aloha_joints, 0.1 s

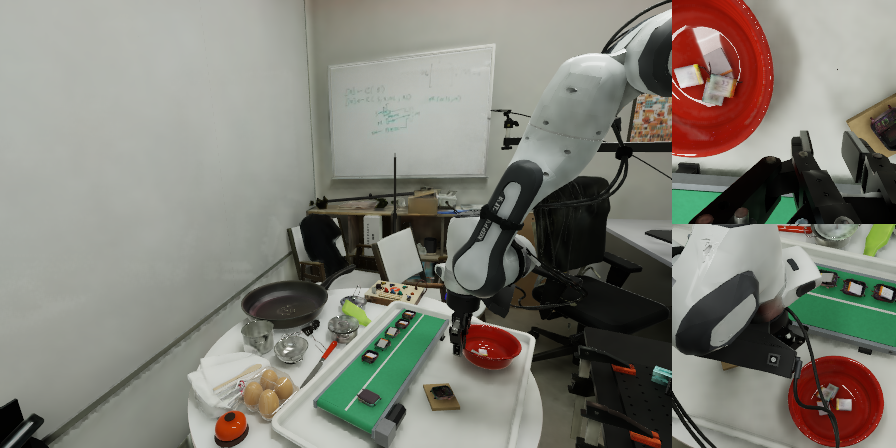R joints 29 27 -25 -139 31 164 -21, 481 -21 100, 3 -4 -100, 1 100 -4, 30. Camera 331 745 604, 53 -81 -24, -84 -54 -4
[0.509, 0.477, -0.441, -2.425, 0.540, 2.854, -0.374, 0.34]

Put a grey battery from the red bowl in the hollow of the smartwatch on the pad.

[0.566, 0.510, -0.581, -2.442, 0.678, 2.832, 0.036, 0.35]
